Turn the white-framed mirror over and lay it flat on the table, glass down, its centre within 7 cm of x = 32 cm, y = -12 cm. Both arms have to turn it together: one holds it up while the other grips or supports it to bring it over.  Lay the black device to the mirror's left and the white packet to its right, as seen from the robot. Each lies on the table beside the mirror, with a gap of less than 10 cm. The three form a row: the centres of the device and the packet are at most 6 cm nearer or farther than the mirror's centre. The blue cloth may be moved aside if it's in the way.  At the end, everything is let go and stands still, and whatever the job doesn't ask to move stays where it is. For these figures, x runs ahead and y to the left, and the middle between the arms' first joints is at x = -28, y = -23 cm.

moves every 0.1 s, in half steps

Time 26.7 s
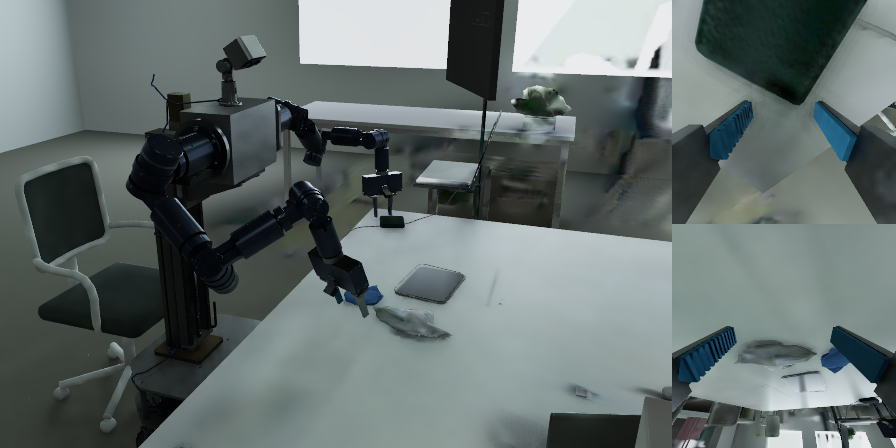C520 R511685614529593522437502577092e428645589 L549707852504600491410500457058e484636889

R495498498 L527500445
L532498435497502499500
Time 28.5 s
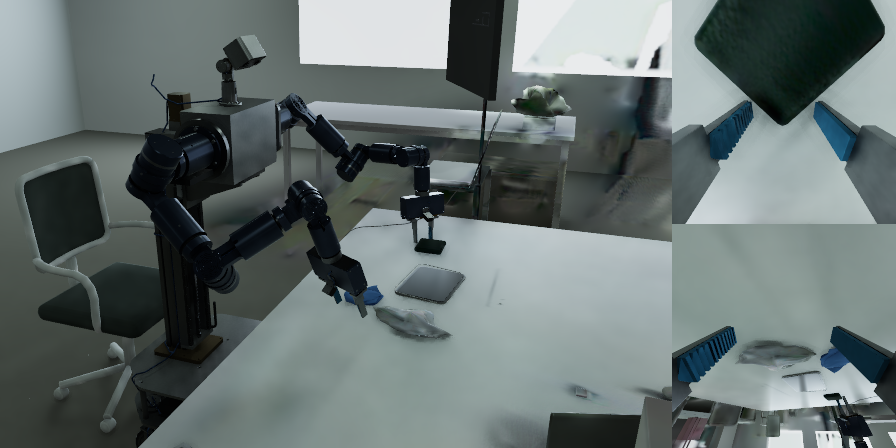C520 R511685614529593522437501578092e428646590 L581708784505599488410499457058e524639837

L535496426497500499500
Re503508509 L533496426
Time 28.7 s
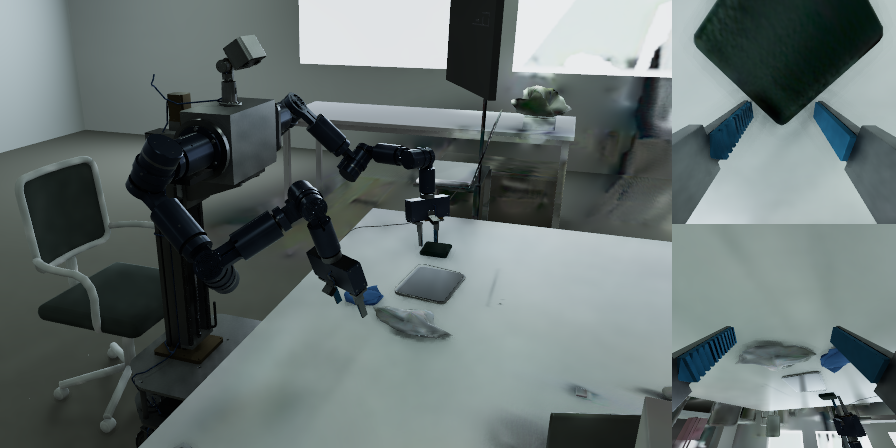C520 R511685614529593522437501578092e428647590 L584707776505599487410499457058e526637829

Re504508511 L533498426
L526498444
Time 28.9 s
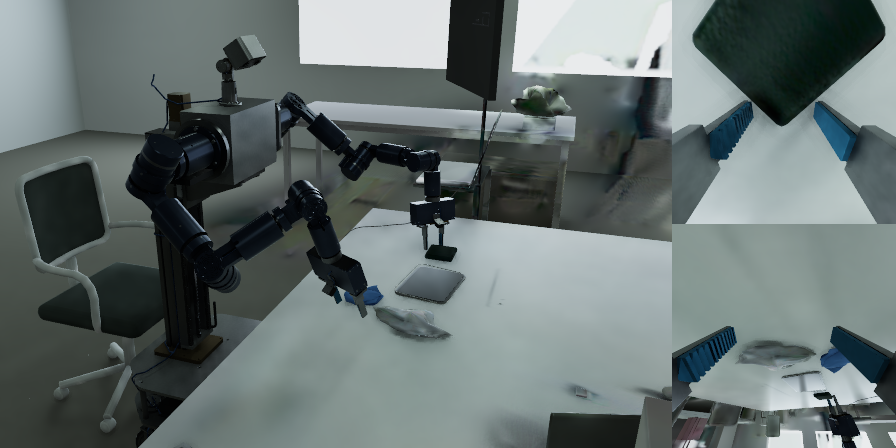C520 R511685614529593522437501578092e429647591 L587708769505599486410499457058e528634821

L518496462
L505492483
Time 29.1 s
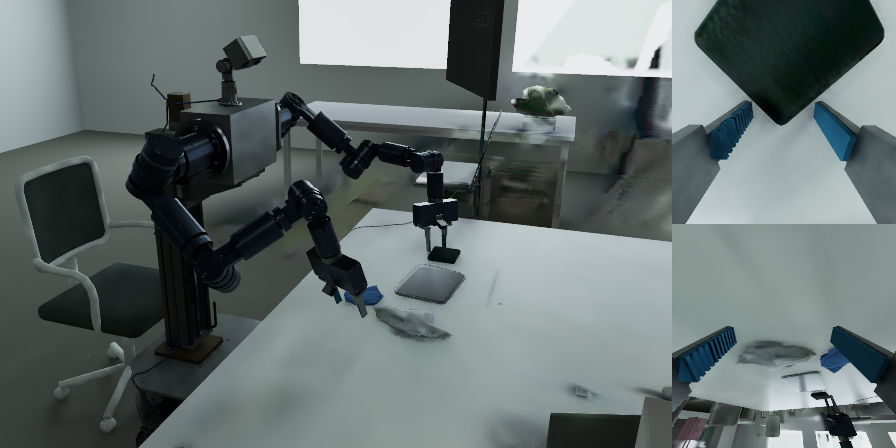C520 R511685614529593522437501578092e429647591 L589707766506599486410499457058e529632817

L499486503
L493474515
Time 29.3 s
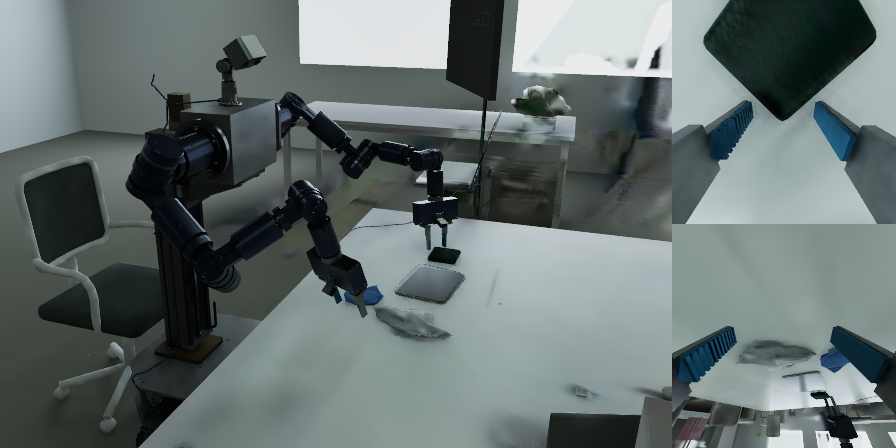C520 R511685614529593522437501578092e429647591 L589705766506599486409500458058e529631818

L488460526
L485446535
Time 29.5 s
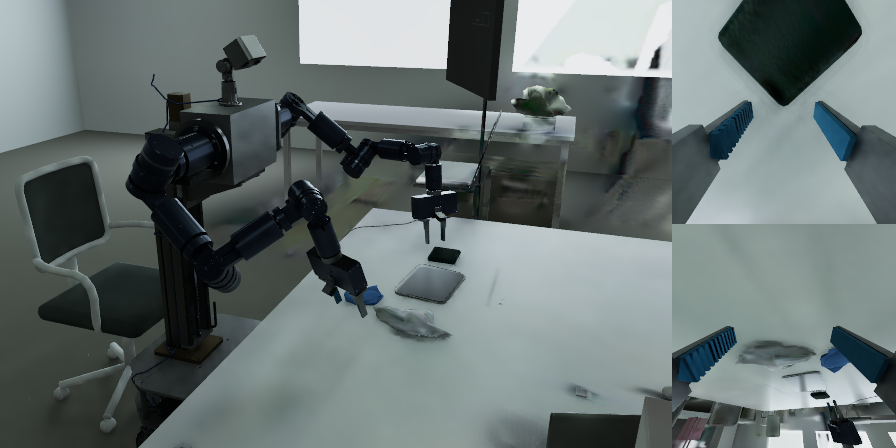C520 R511685614529593522437501578092e429647591 L587699769506599487409500458058e529631822

L483436540
L486438537
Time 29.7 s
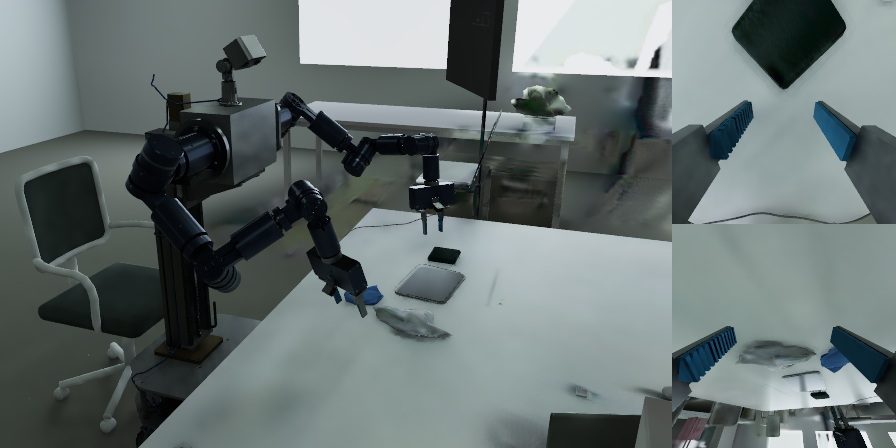C520 R511685614529593522437501578092e429648591 L586693773506599487409500458058e529631827

L487442535
L489458523
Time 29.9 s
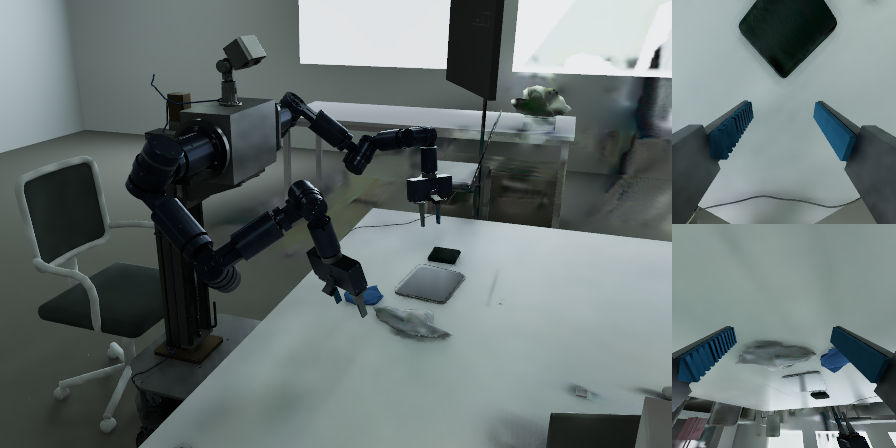C520 R511685614529593522437501578092e429648591 L584687777506599487410500457058e530630830

L493474515
L498488507
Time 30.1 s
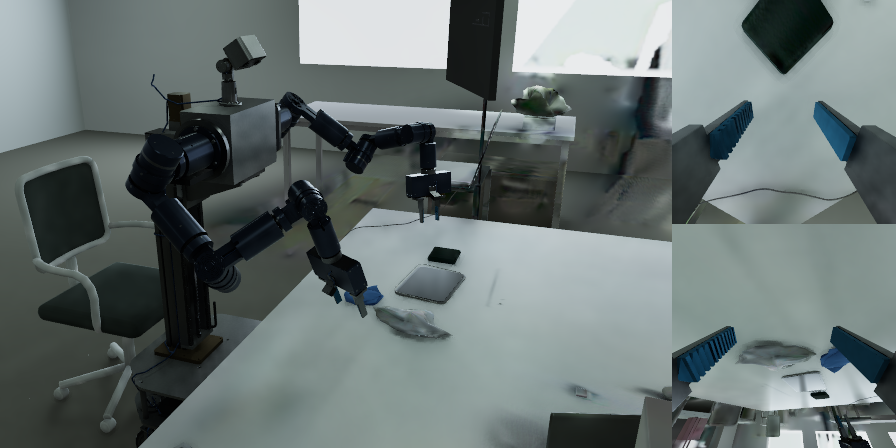C520 R511685614529593522437501578092e429648591 L583685778506599487409500457058e530629831

hold
hold
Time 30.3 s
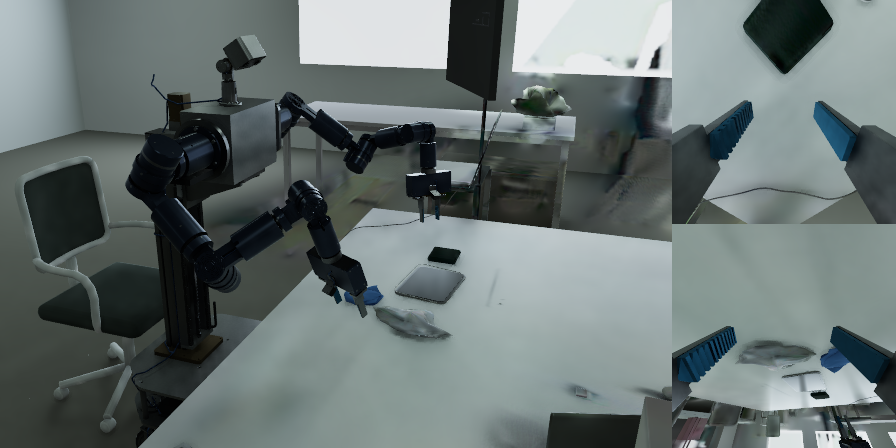C520 R511685614529593522437501578092e429648591 L584685778506599487410500457058e530629831

hold
hold
